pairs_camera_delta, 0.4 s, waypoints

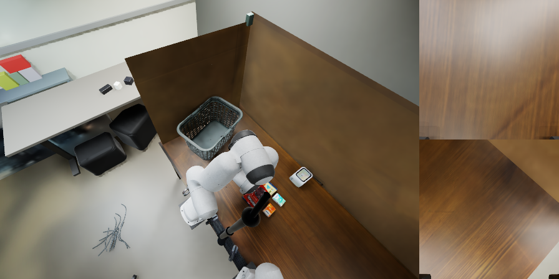R 603 665 506, 0 52 85, -25 83 -50, 78. L 282 324 1183, -3 54 84, 74 -55 38, 78. Camera 1201, 0 -52 -85

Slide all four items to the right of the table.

R: position x=+0 y=+0 z=+0 | L: position x=+53 y=+43 z=-28 rotation rx=-1.7 ry=-0.1 rz=-1.0 grip=+1
